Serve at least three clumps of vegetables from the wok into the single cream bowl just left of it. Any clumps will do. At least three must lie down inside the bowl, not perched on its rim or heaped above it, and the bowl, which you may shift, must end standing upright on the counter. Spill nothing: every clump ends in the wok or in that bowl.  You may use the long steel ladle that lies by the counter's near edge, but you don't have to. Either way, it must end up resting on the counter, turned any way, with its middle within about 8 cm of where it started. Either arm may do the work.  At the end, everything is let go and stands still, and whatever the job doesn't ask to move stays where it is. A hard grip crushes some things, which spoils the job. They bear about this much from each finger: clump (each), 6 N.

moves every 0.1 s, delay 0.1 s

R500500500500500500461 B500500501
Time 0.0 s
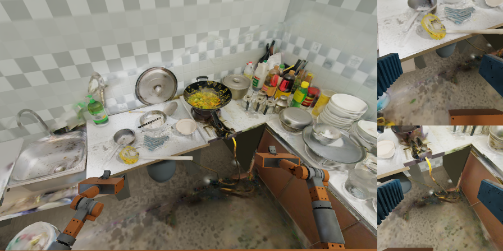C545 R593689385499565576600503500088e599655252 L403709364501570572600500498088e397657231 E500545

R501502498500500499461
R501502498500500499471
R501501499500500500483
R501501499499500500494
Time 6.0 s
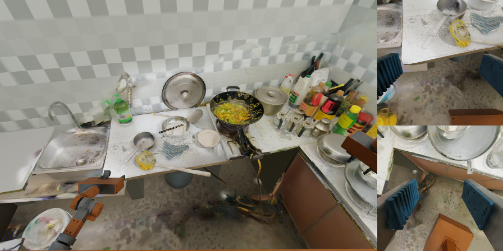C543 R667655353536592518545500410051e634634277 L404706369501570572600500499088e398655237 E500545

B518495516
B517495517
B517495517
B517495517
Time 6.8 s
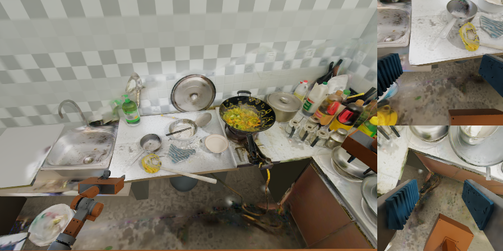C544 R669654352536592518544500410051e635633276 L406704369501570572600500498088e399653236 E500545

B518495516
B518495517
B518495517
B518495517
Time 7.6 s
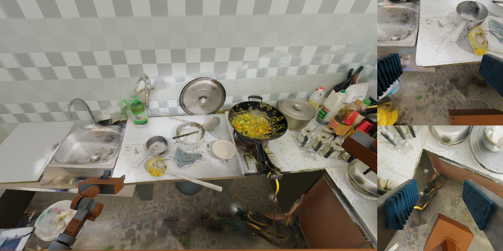C544 R667654348536592518545500411051e635633272 L405704363501570572600500499088e399653231 E500545

B518496516
B518496516
B518496517
B518496517
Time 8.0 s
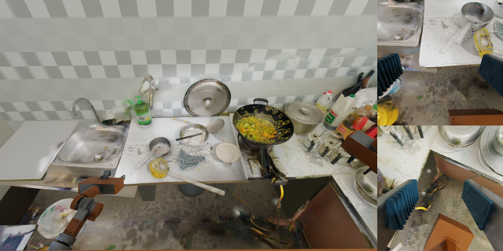C544 R672654348536592518543500410051e638633273 L409704367502570572600500497088e401653235 E500545

B518496517
B518496517
B518496516
B518496516
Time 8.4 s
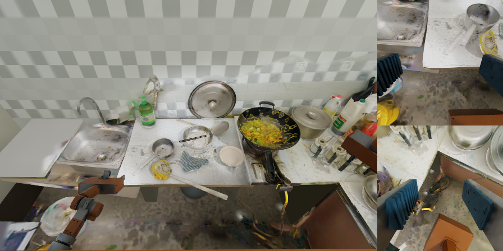C544 R669655351536592518544500410051e636634276 L406706368501570572600500499088e400655236 E500545

B518496517
B518496517
B518497517
B518497517
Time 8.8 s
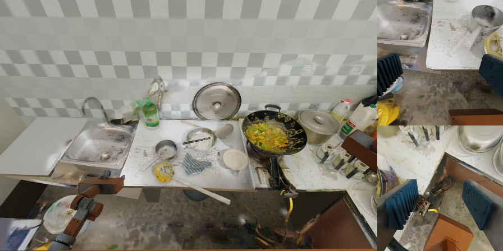C544 R666653352536592518543500410051e631633277 L403704372502570572600500497088e395653240 E500545

B518497516
B519496516
B519496516
B519496517
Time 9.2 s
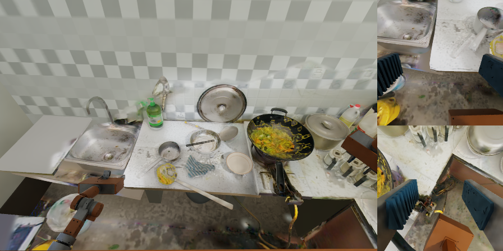C544 R669656350536592518544500410051e635635274 L406706367501570572600500498088e399655235 E500545

B518496517
B518496517
B518496516
B518496516
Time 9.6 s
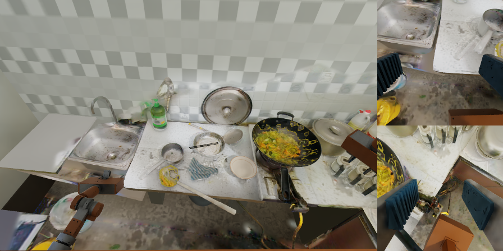C544 R669654352536592518545500411051e636633276 L406705367501570572600500499088e400653235 E500545

B518496516
B518496517
B518496517
B518496517
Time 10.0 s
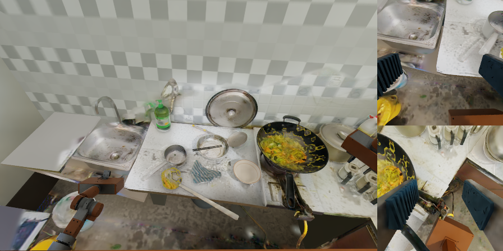C544 R669653353536592519545500411051e636632278 L406704367500570572600500499088e401652235 E500545

B518496517
B518496516
B518496516
B518496516
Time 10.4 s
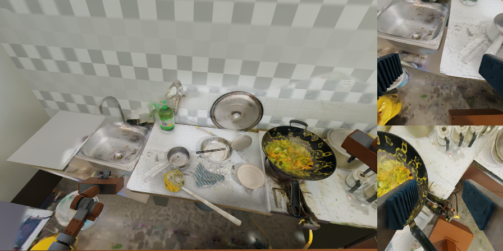C545 R667656350536592518544500410051e634635275 L405707368501570572600500498088e398656236 E500545

B518496517
B518496517
B518496517
B518496517
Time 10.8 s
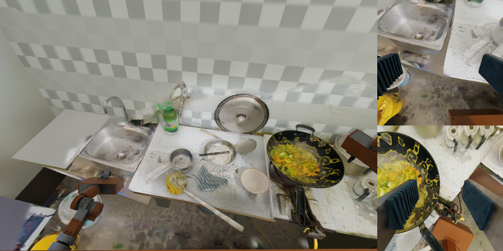C544 R671657350536592518545500411051e638636274 L408708365501570572600500499088e402657233 E500545

B518496516
B518496516
B518496516
B518496517
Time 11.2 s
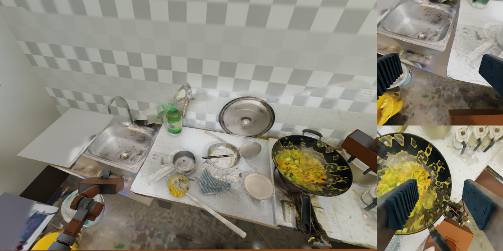C545 R673657350536592518545500410051e639636275 L410708366501570572600500499088e404657234 E500545

B518496517
B518496517
B518496517
B518496516
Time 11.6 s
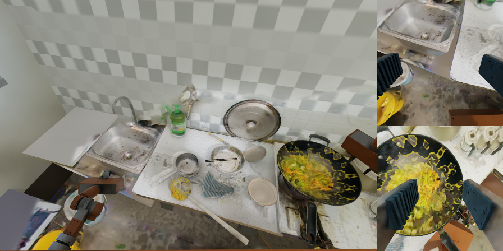C544 R672655351536592518545500411051e639634275 L409706366500570572600500499088e403655233 E500545

B518496516
B518496516
B518496517
B518496517
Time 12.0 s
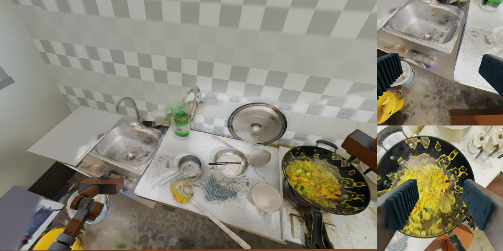C545 R674658350536592518545500411051e641637274 L411709365501570572600500499088e405657233 E500545

B518496517
B519496517
B519496517
B519496516
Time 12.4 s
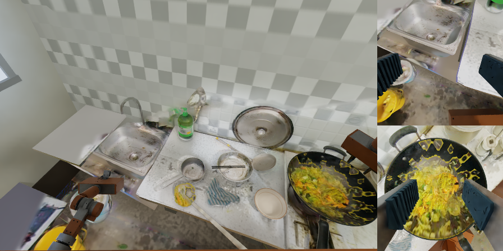C544 R669654349536592519545500411051e636633273 L406704363500570572600500499088e401653231 E500545

B513497512
B508498507
hold
hold
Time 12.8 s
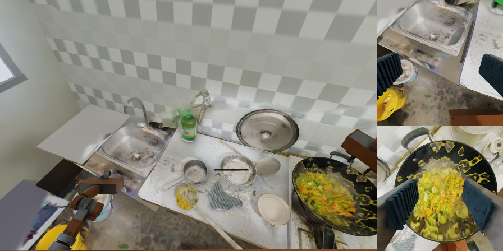C544 R666656350536592518544500410051e632635274 L404706369502570572600500498088e396655237 E500545

hold
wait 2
R502505499500501501500e499501499
R506522498497503504500e498502498
R510543494494506507500e496503499
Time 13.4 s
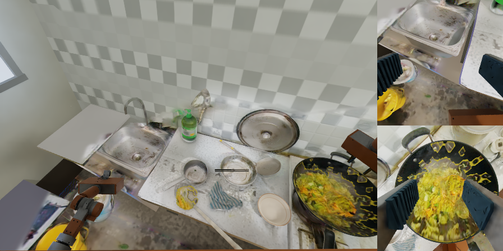C544 R667658350535592517542500409051e632635274 L404706369502570572600500498088e396655237 E500545

R511559488491508510500e494504498
R507569482490509512500e494504499
R502572477490509512500e494504498
R496565475490508511500e494503499
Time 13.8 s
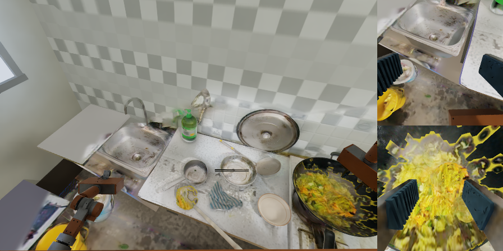C545 R668686339522598502532494406051e627639268 L400709363501570572600500498088e393658230 E500545

R493552478492506509500e496502500
R493533485495504506500e497502500
R497512494498501502500e499500500
R499502499
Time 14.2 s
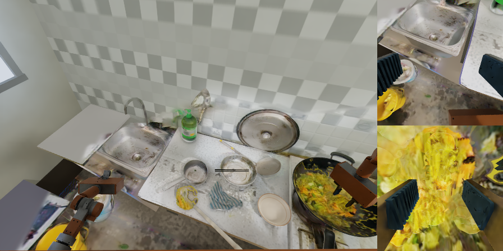C545 R666705331510599490526487404051e625640268 L400709363501570572600500498088e393658230 E500545

hold
hold
hold
R500506500
R501512500
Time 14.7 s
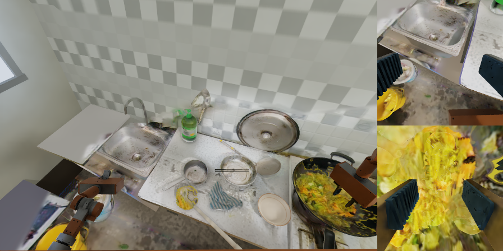C545 R666705331511599490526488404051e625640268 L400709363501570572600500498088e393658230 E500545

R500514499499500501500
R500514499
R500508500
R500508500
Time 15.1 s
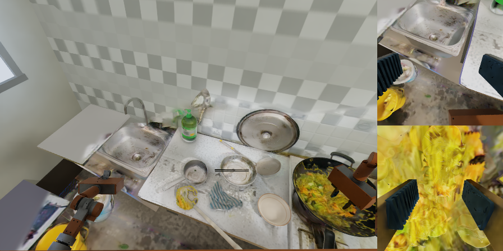C545 R666711331510599490526487404051e625640268 L400709363501570572600500498088e393658230 E500545

R500512500
R500514499500500501500
R500513499
R500508499
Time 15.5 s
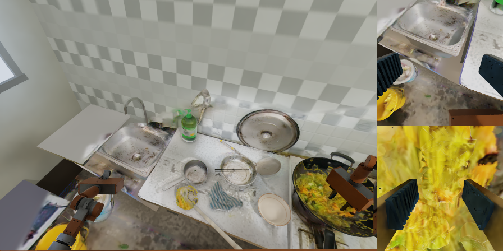C545 R666716331510599490526487404051e625640268 L400709363501570572600500498088e393658230 E500545

R501506499499500501495
R501506499499500501495
R500505500500500500495
R500504500
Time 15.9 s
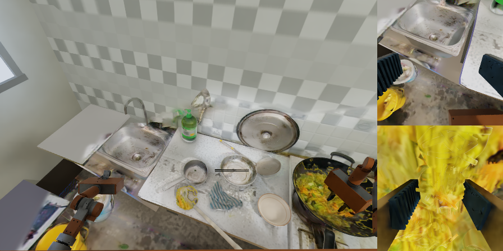C545 R666719331508599489526487404048e625640269 L400709363501570572600500498088e393658230 E500545

R500502499500500500495
R500500499500500500495
R500500500500500500495
R500500500500500500495
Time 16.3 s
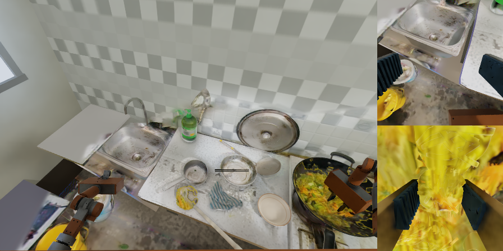C545 R666720331509599489526487404042e625640269 L400709363501570572600500498088e393658230 E500545

R500500500500500500495
R500500500500500500495
R500500500500500500495
R500500500500500500495
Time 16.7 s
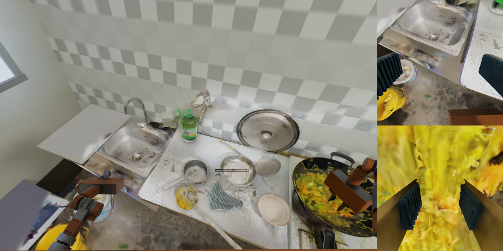C545 R666720331509599489526487404037e625640269 L400709363501570572600500498088e393658230 E500545

R500500500500500500495
hold
hold
hold
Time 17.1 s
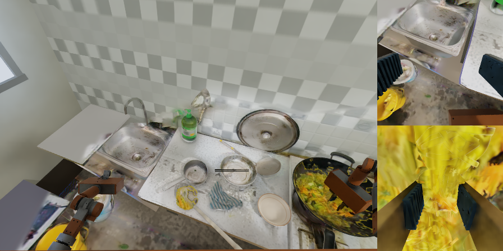C545 R666720331509599489526487404033e625640269 L400709363501570572600500498088e393658230 E500545

hold
R500494500
R500488501
R500487501
R499487501
R499486501
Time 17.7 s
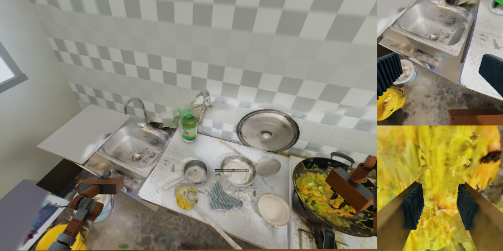C545 R666715331509599489526487404032e625640269 L400709363501570572600500498088e393658230 E500545

R500487501
R500492501
R500498501
hold
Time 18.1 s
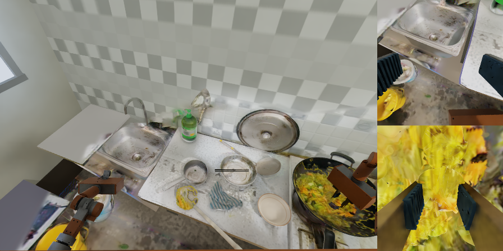C545 R666711331509599489526487404032e625640269 L400709363501570572600500498088e393658230 E500545

hold
R497499502500500499500e497502500
R487496507500499496500e488506500
R472492513501497493500e477511499
R459487518503496490500e467516497
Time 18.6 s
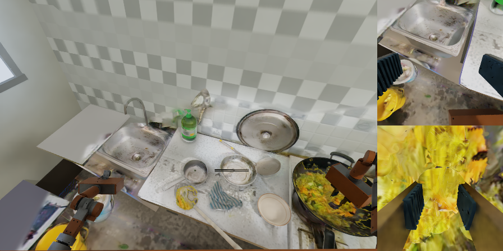C545 R662709333513599490527486405032e621641269 L400709363501570572600500498088e393658230 E500545

R446481522506495489500e459518496
R435475523508496489500e454518494
R429469521511497490500e451516493
R427464518513498492500e451513491
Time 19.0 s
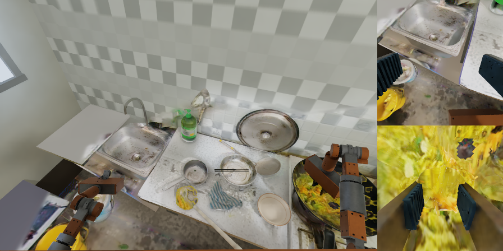C545 R639699342530595500529491405032e605648267 L400709363501570572600500498088e393658230 E500545

R430462513513499494500e455510492
R442465507512500496500e462507492
R453473503510500499500e470505492
R472483501506500500500e482503494
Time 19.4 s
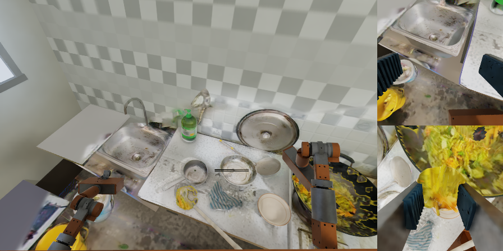C545 R613684346538591517530506405032e588652264 L400709363501570572600500498088e393658230 E500545

R489494500e493501498
R498499500
hold
hold
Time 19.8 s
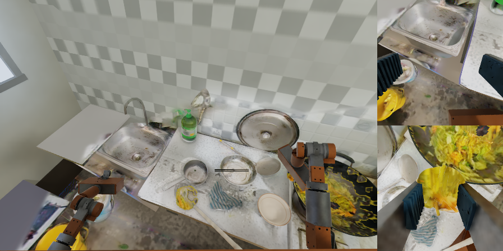C545 R608681346538590521530509405032e584652263 L400709363501570572600500498088e393658230 E500545

hold
R499504502e500500499
R496517506501501499500e502501497
R492535509501503499500e505502495
R489552508500504500500e507502495
R488565504499505500500e509502494
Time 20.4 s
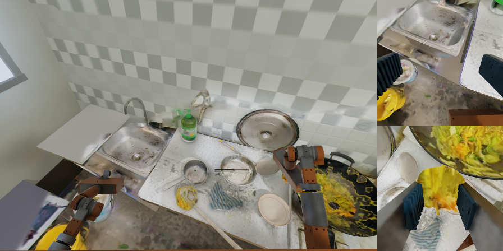C545 R605691350539590521526511404032e585653262 L400709363501570572600500498088e393658230 E500545

R489576496499506500500e510502494
R492580487499507500500e510502492
R497580476498508500500e510502492
R502574471499508500500e510502493
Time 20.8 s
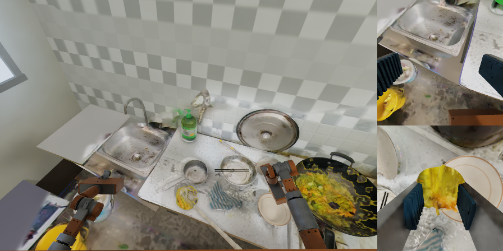C545 R601724347540590517516511402032e589654259 L400709363501570572600500498088e393658230 E500545

R507563469499507500500e509502493
R508547472499506499500e506501495
R506526482499504499500e503500498
R502510493e502500500
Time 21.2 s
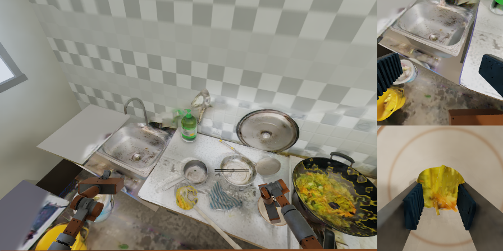C545 R603748336542590511507509401032e592655256 L400709363501570572600500498088e393658230 E500545

hold
hold
hold
hold
R500500500500500500520
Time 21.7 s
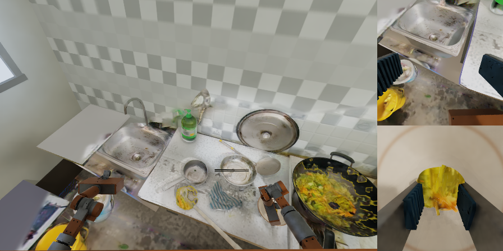C545 R603749335542590511506509401032e592655256 L400709363501570572600500498088e393658230 E500545

R500500500500500500520
R500500500500500500512
hold
hold
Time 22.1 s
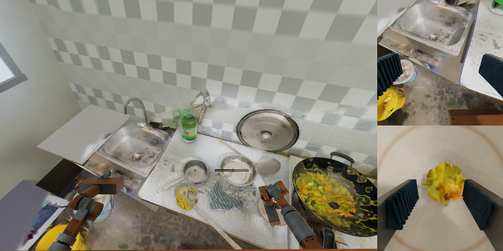C545 R603749335542590511506509401052e592654257 L400709363501570572600500498088e393658230 E500545

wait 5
R500494504e500500501
R498479517500497500500e498498506
R497459533501494500500e494497513
R498440544501493499500e492495518
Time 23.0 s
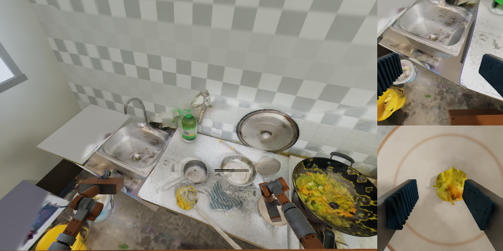C545 R603743339542590512509509401052e592654259 L400709363501570572600500498088e393658230 E500545

R499427546501492499500e490492523
R502418544501492500500e489491525
R506415536501493500500e489490526
R507417528501493500500e489489525
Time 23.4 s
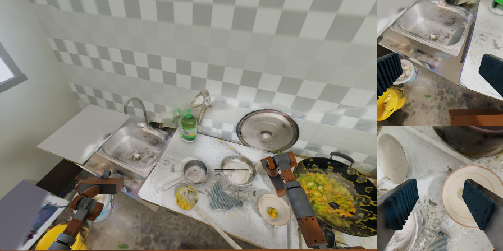C545 R604711357542589517521509403052e588651268 L400709363501570572600500498088e393658230 E500545

R508425518501494501500e489489523
R508437510501496502500e491490519
R506454504500497502500e494492515
R503473502e496495509
